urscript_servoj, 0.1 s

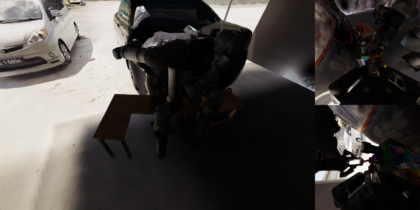R joints -11 -91 -145 25 49 95, 383 136 844, 76 52 -40, -17 -44 -88, 13. L joints -64 -95 -95 -116 62 -212, 440 180 870, -27 -64 -72, -92 40 -1, 23. Camera -509 482 1448, 66 -24 -71, -35 -94 0
servoj([-0.1842, -1.5897, -2.5343, 0.4373, 0.8564, 1.6613]) # right
rq_move(217) # right
servoj([-1.1200, -1.6627, -1.6607, -2.0239, 1.0900, -3.7081]) # left
rq_move(187) # left

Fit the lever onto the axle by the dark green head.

servoj([-0.1941, -1.5939, -2.5319, 0.4434, 0.8636, 1.6541]) # right
rq_move(255) # right
servoj([-1.1091, -1.6592, -1.6710, -2.0244, 1.0716, -3.7022]) # left
rq_move(254) # left
